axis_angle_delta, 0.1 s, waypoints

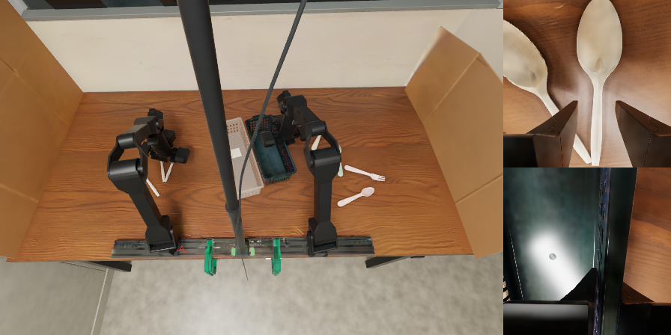R 392 -147 53, -4 12 -99, 27 -95 -13, 1. L 339 309 28, 2 0 -100, -18 -98 0, 32. Camera -171 -39 915, 48 1 -88, 1 -100 -1

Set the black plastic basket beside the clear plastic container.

right position: 0.0 0.0 0.0; rotation: 0.11 -0.57 -0.82 0.3; gripper: 0.0
left position: 0.0 0.0 -0.2; rotation: 0.23 -0.86 0.46 0.1; gripper: 3.2
